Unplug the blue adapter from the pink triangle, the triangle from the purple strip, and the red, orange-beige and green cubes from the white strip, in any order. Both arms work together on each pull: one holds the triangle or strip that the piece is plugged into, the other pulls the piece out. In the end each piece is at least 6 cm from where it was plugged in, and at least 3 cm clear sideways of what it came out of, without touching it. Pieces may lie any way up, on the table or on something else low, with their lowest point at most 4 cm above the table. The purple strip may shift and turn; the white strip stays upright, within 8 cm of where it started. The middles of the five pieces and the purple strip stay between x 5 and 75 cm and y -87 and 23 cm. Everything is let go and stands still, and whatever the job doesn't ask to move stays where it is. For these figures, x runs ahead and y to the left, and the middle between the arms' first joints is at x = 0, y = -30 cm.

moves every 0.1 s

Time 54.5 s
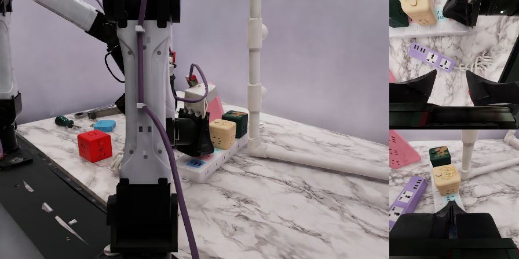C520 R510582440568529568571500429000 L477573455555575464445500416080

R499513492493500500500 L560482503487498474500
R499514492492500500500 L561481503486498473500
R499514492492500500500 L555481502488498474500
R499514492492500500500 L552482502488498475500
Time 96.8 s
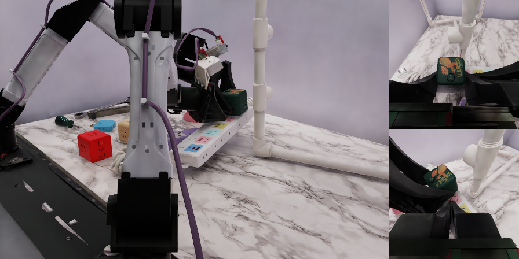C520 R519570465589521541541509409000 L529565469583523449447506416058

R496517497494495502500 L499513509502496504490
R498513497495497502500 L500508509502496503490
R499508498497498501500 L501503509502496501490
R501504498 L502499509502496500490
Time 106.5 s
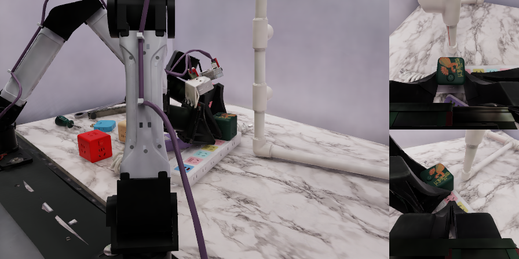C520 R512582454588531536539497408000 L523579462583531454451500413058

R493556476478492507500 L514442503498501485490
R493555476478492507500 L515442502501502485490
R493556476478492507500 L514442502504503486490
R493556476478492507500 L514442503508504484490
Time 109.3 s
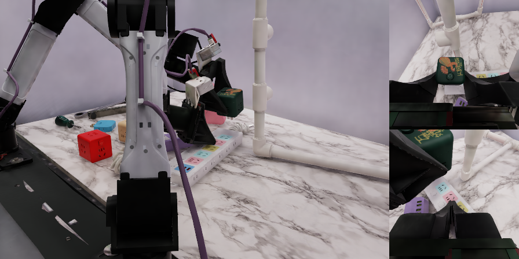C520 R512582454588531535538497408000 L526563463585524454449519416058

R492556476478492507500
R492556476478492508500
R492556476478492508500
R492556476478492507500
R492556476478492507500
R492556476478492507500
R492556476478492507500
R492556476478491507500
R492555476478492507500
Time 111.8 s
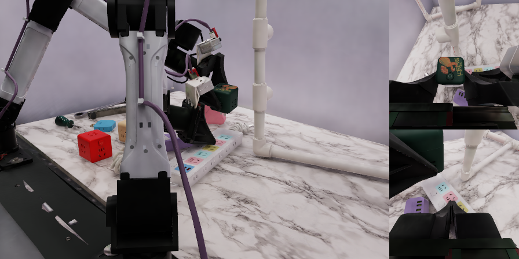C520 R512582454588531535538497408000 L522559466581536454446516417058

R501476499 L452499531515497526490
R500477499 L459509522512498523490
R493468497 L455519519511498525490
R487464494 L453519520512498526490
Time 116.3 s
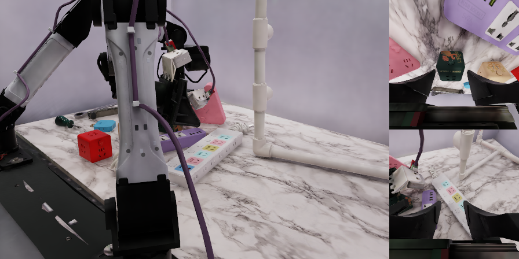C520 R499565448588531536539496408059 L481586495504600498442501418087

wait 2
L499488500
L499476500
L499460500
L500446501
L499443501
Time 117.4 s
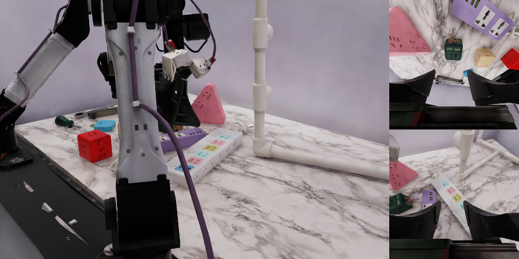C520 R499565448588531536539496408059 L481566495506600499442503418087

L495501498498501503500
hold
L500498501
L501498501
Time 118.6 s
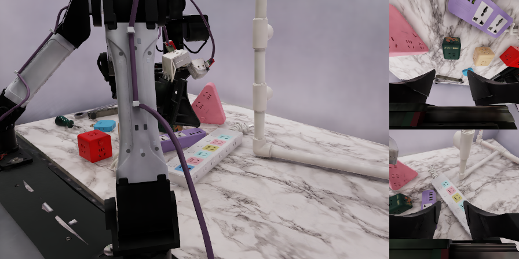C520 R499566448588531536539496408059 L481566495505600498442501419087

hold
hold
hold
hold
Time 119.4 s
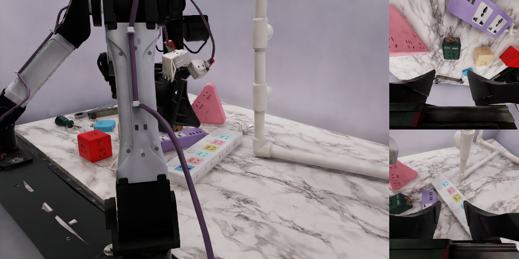C520 R499566448588531536539496408059 L481566495505600498442501419087

done
